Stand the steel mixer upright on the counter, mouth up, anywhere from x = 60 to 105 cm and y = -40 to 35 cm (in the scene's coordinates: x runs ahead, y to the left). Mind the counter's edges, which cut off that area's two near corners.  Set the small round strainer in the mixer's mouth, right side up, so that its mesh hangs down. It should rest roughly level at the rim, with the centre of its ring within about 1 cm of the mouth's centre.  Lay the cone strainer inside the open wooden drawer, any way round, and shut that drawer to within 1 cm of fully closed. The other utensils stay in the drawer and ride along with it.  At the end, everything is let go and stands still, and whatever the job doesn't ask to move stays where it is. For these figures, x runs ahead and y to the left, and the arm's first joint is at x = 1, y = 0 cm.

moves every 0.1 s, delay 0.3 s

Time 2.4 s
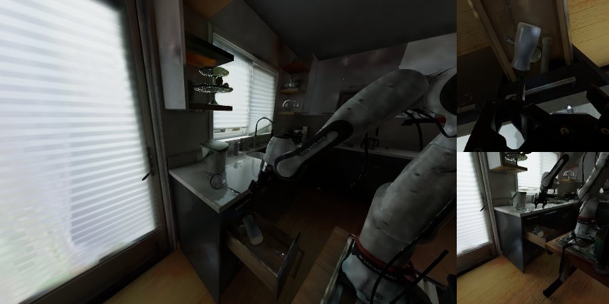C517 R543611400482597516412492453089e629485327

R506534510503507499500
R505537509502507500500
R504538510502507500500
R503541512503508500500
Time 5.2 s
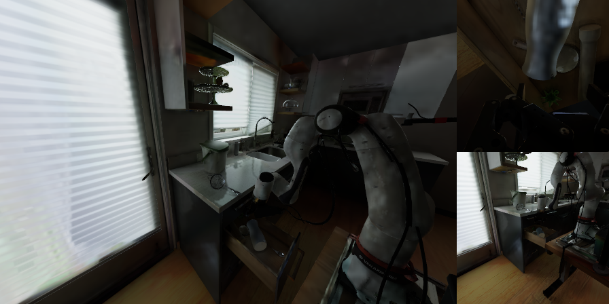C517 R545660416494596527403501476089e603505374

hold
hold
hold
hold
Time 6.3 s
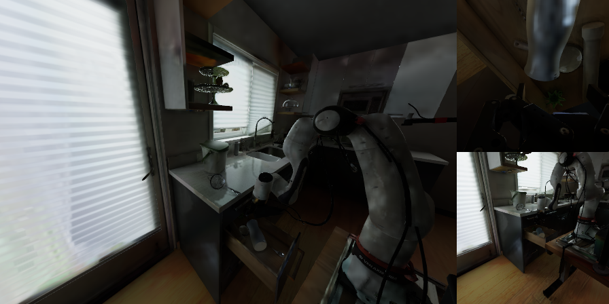C517 R546663417497597525402502481089e602507376

R494554500491501506500
R489551500494500505500
R488540502496499504500
R488529503498498504500
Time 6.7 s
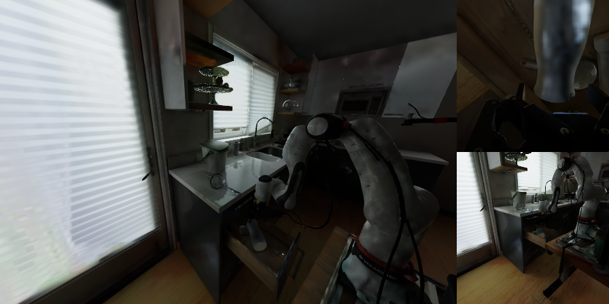C517 R551674416497599511401499488089e603514385

R489517504499499504500
R491510504500499504500
R493504503500500503500
R494500501500500503500
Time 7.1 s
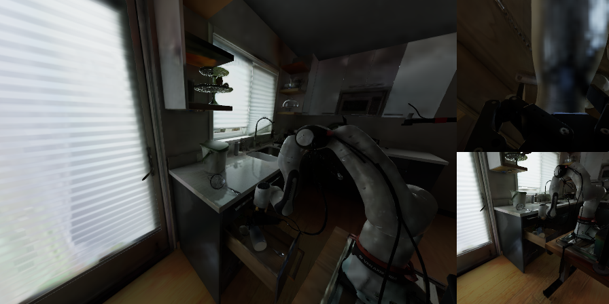C517 R550687415496600507401497488089e599524391

R494498500500500503500
R495497500500500503500
R495497500500500503500
R495497500499500503500
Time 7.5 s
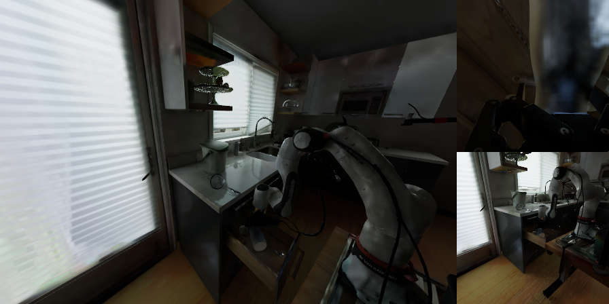C517 R549689416496600507401497488089e597527391

R497498500499500503460
R498498500499500502460
R500499500499500501460
R501500500500500501460
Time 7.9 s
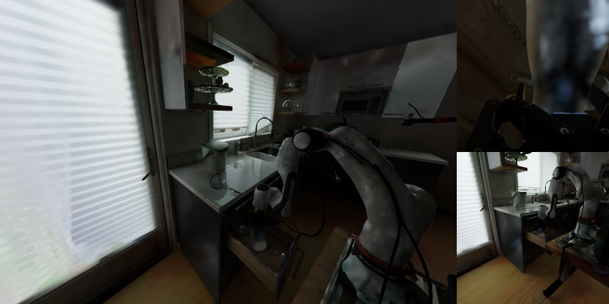C517 R548689416495600507401496487087e597527391

R501500500500500501460
R501500500500500500460
R501500499500500500460
hold
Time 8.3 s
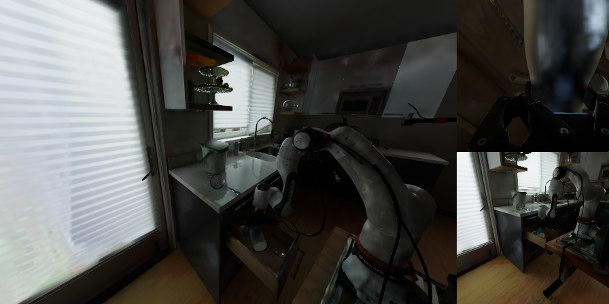C517 R548689416493600507401494488070e597527391

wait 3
R501496498
R502492497
R502485496
R503478495
R504466494
R504456493
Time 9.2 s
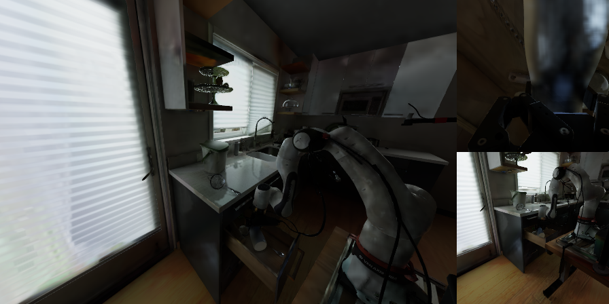C517 R548689416493600507401494488070e597527391

R507442492
R511433490
R518421490504500496490
R523413490507501495490
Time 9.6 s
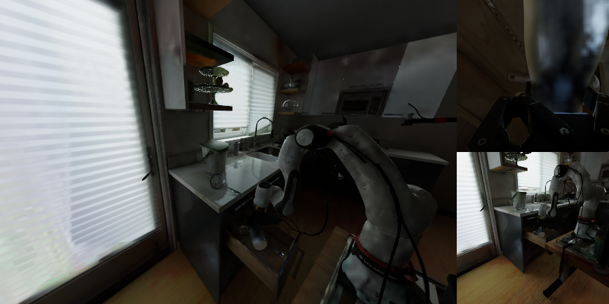C517 R547683414491599507401492488070e600522389

R531406493515503492490
R537403497522506490490
R541400500528509489490
R541398502533511489490
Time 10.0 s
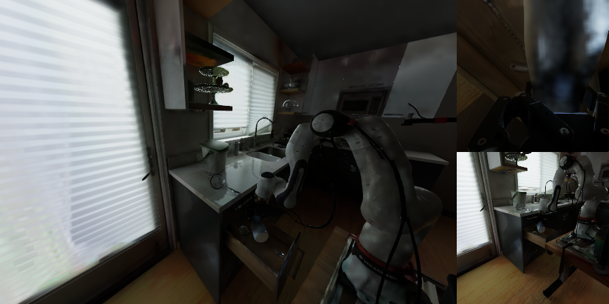C517 R548664413490599509401491490070e609508380

R541396505535512490490
R541396507537512491490
R539399511537512492490
R537402514536511493490
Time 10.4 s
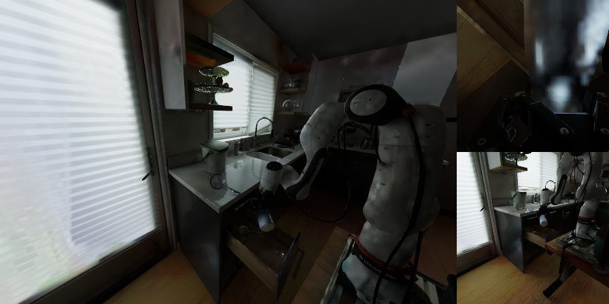C517 R556640413500595532400502495070e616491355

R531410522535510493490
R526417529533510494490
R519428539532509494490
R513437547530508495490
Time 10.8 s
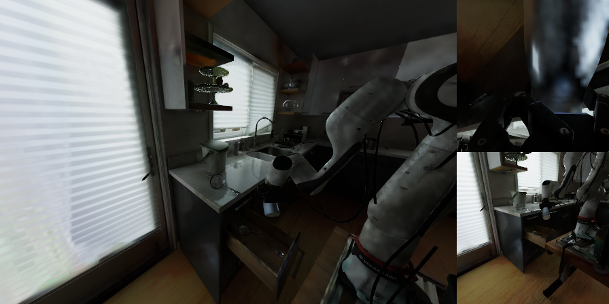C517 R564614417512579561401509507070e626485329

R505447559528507496490
R498455569526506496490
R490465580523506497490
R484474588522505498490
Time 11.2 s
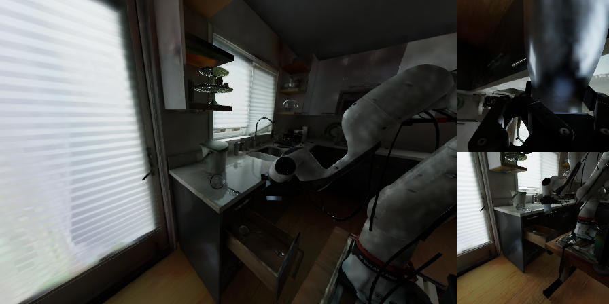C517 R570595427520556580402510518070e630485319

R479481593520505498490
R476486596520505499490
R475487597520505499490
R475487598520505499490
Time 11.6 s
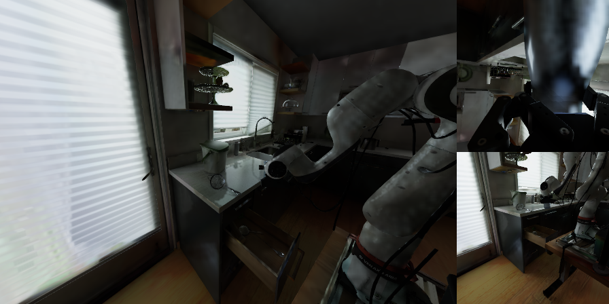C517 R571584447525534591403508523070e624486329

R477487597520505500490
R479486597520505500490
R478493583516505500490
R476500570513505500490
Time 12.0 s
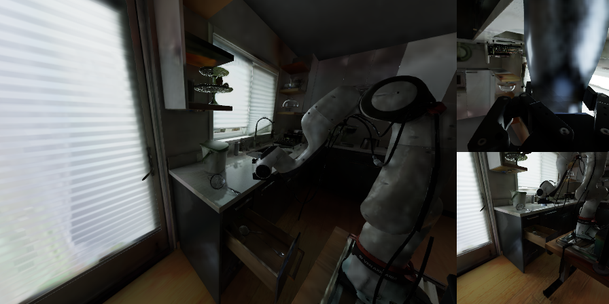C517 R565580473527515595404505527070e616490352

R473508552508504500490
R470511540506503500490
R477506526505503500490
R485498516504503499490
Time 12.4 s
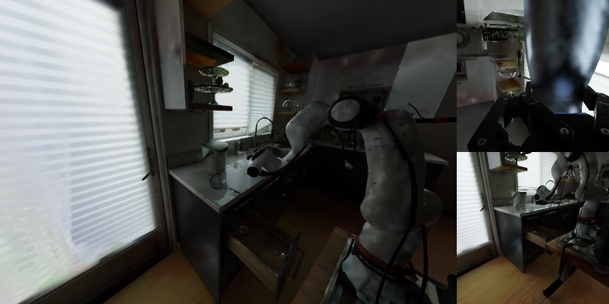C517 R560580496529502596404501529070e610500371

R492491509504503499490
R497486506504503498490
R499484504504502498490
R499485503503502498490
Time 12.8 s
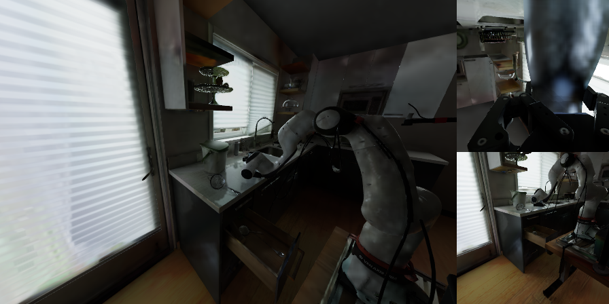C517 R554586503529501596404499529070e606508380

R499488502502502498490
R499492501501501498490
R500497500
hold
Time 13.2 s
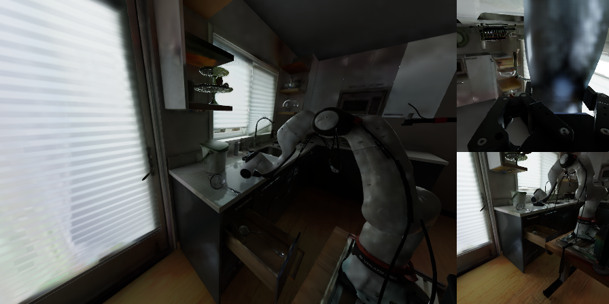C517 R554584504530499595405499530070e605509380

hold
hold
hold
hold
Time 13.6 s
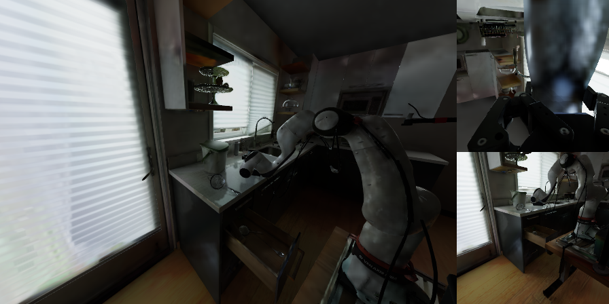C517 R554582504531497595405500531070e605509380

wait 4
R500506499
R500511499
R500514499
R500514500
R500511500
R500507501
R499502501
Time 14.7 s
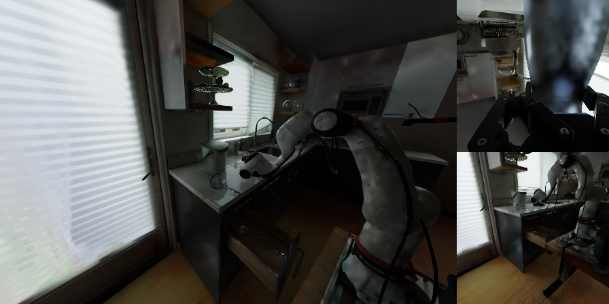C517 R554585504531498595405501531070e604510381

R499500502
R499499502
R499499502
R499499502502500502519
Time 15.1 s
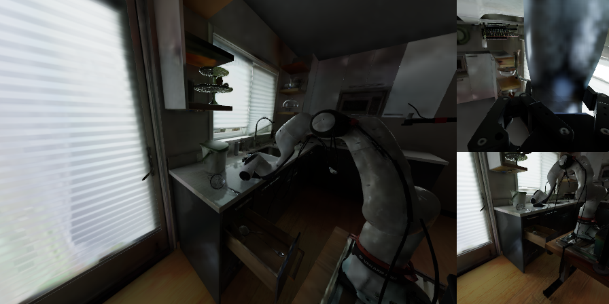C517 R554588503531499595405502531070e604511382

R498499502502500502519
R498500502501500501519
R498502501501499501513
R499505500
R500506500
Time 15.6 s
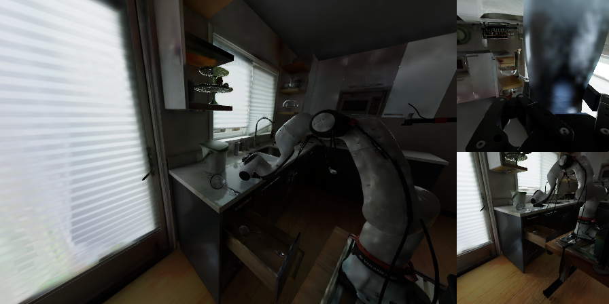C517 R554587504532498595405501532080e604511382

R500505500
R500502500
hold
hold
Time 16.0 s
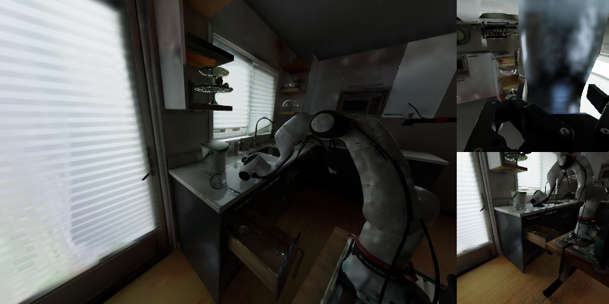C517 R554587504532497595405500532089e603511382

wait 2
R500497496
R500496493
R499492486
R498489480
R498484471
R500481463
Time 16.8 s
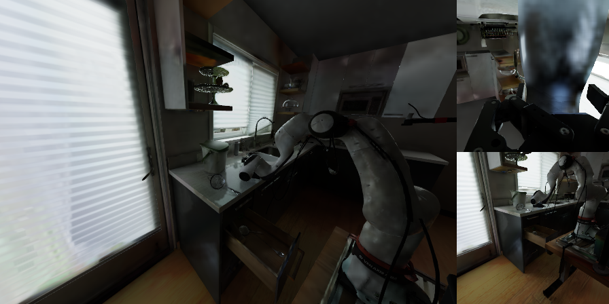C517 R553588504531497595405500531089e603511382

R501478451497501501500
R501476442495501501500
R504482432487498501500
R507487425479495501500
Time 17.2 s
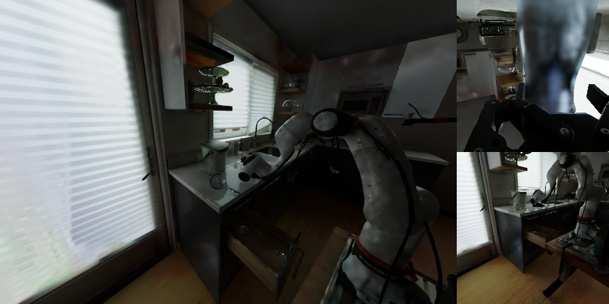C517 R551585499530496595405500530089e603508378

R511499421469491500500
R515504420462488500500
R519508420459487501500
R521510420458486501500
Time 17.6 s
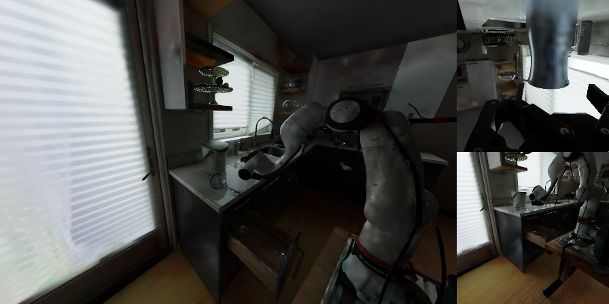C517 R548582482528509596404500528089e607499367

R519511419459485502500
R516512420459485502500
R514512425461485503500
R510507444472488503500
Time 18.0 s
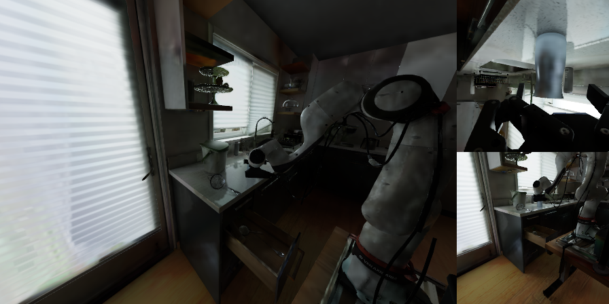C517 R550586461517549586401506516089e617488347

R508507446473487504500
R505505458481489503500
R503510451476488504500
R503513443471487505500
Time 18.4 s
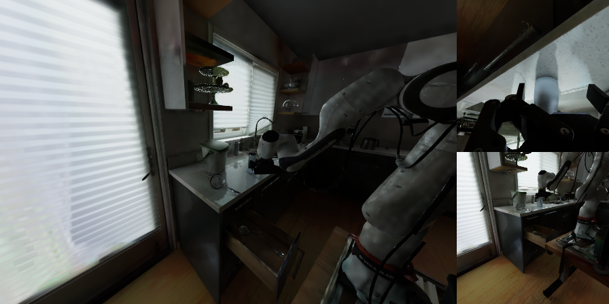C517 R554590442507578562400507503089e625485332

R501521439470486506500
R501525440471485505500
R497533447478486506500
R495540453482487507500
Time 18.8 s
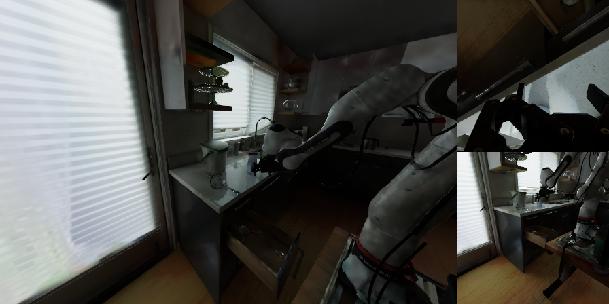C517 R555595428499592540400502493089e631485327

R490550463489489508500
R485558473495491509500
R480568484503493510500
R477576492508494510500
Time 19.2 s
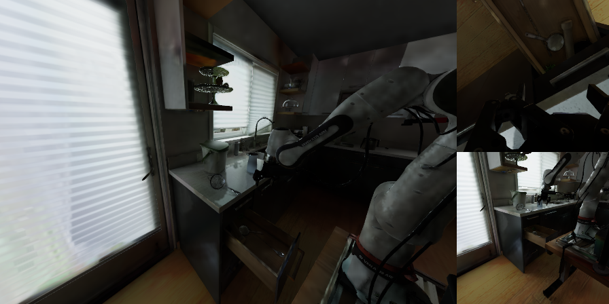C517 R554605412491598516402494481089e633485329

R476582498512495511500
R474585501514496511500
R474584506515498509492
R475582511516499506492
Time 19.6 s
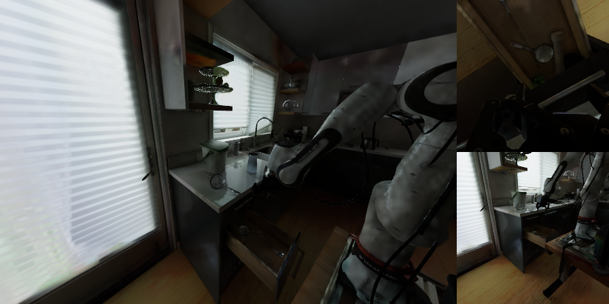C517 R549623406480596518404485475089e624486338

R477575521516500502475
R478568530516501499481
R478560538515502496460e417571502
R479554541515503494469e427569490
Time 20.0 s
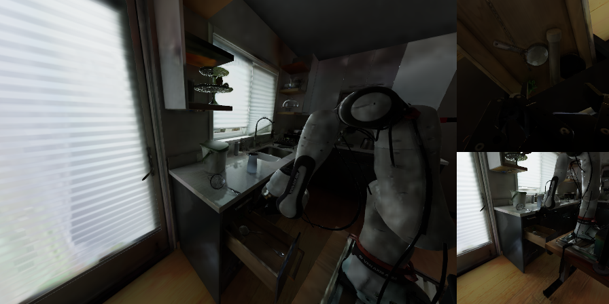C517 R542646405471591529407479470079e599497352

R483536533512502496479
R486520522509502499488
R492508514506501500500
R497500511504501501500
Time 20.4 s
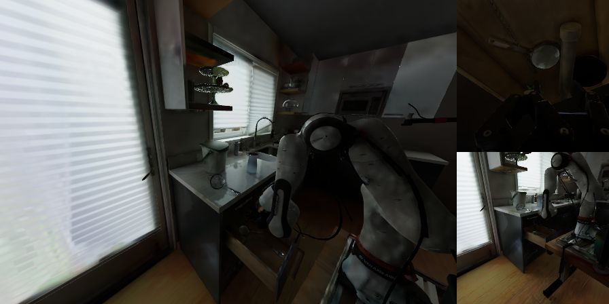C517 R538664412476589540405488470045e577514355

R499496509503501501500
R499495507503501501500
R500497504
R500498502
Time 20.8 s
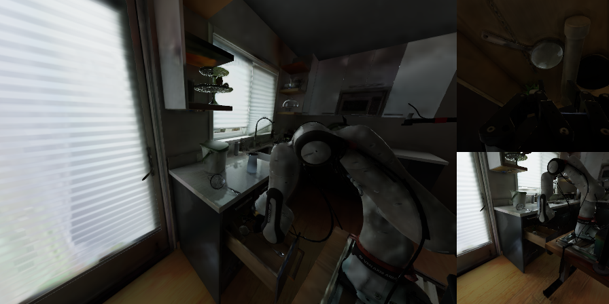C517 R535668415477587544405490470038e571521353

hold
hold
hold
hold
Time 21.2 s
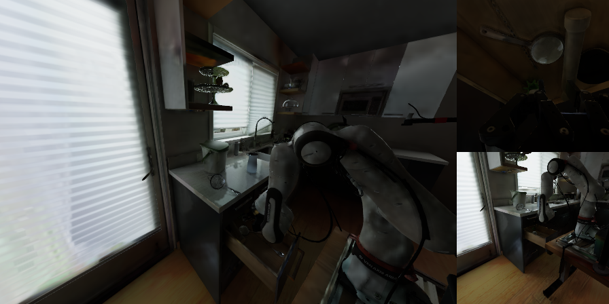C517 R535667416477586546405489471038e571521353

hold
hold
hold
hold
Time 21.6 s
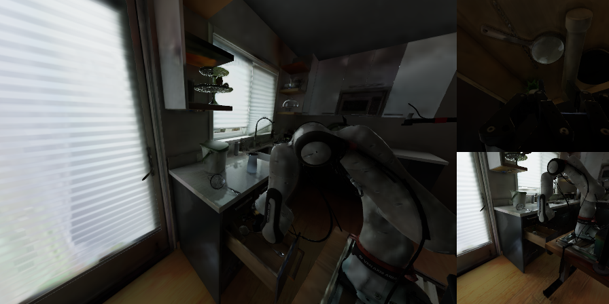C517 R535667416477586546405490470038e570521353

R494518511
R488535522
R482551532
R479563538499499500500
R482557532
R485548524497500501500
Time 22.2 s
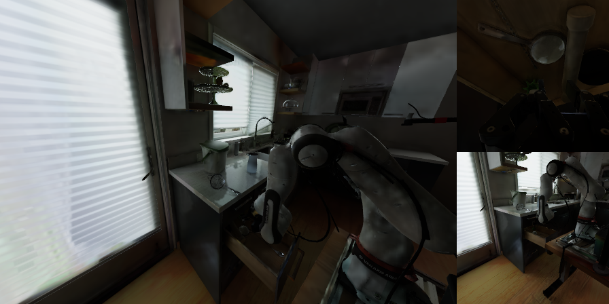C517 R534670419477585547405491470038e568525354

R488534514497501502500
R489523507496501502500
R490514501496501502500
R493509498496501502500
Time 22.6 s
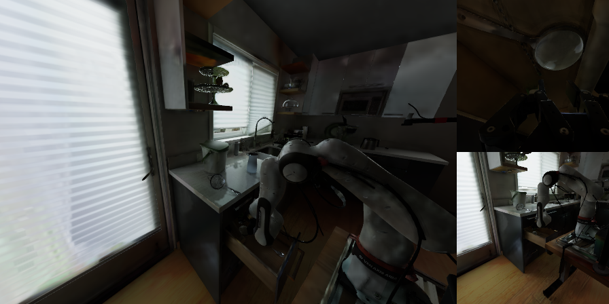C517 R531684429478585548405493469038e564539360

R498506493495501502500
R502505488495502502500
R508505480494502501500e504492503
R513504473492501500500
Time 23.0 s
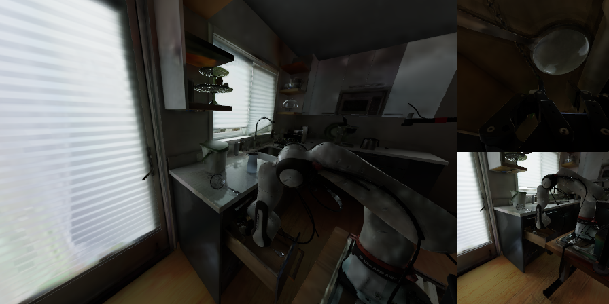C517 R529688430477584548406493468038e563544362

R519503463490501498500
R523500456487501497500
R525497450486502496500
R527495448484502495500
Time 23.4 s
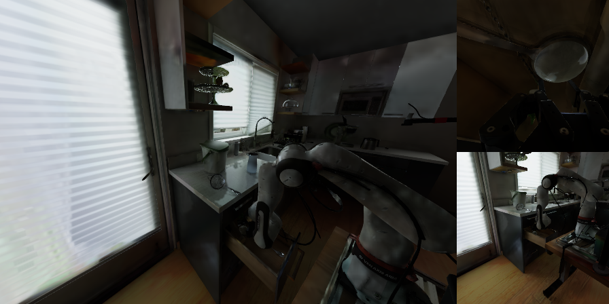C517 R531690427478586546406493468038e563543361

R528494447483502495500
R528493448483502495500
R524492456486502496500
R520492463490502498500
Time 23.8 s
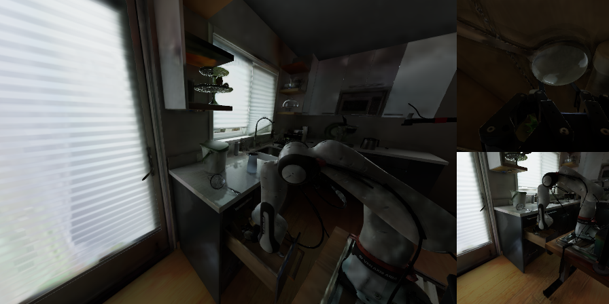C517 R537691416482590539406495467038e564540361

R513492473492502499500
R508493480493503500500
R504481487494502500500
R501469491495502500500
